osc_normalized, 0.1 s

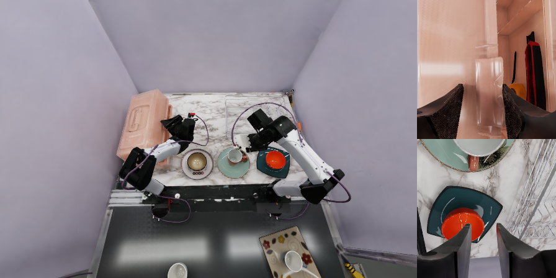R 192 -188 230, 14 23 -96, 97 16 18, 27. L 364 281 191, 79 59 -17, -3 -24 -97, 45. Camera -167 41 950, 49 0 -87, -1 -100 0

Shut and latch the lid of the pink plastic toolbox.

[0.000, 0.000, 0.000, 0.000, 0.000, 0.000, 0.38, 0.000, -0.006, -0.015, 0.011, -0.002, -0.008, 0.02]
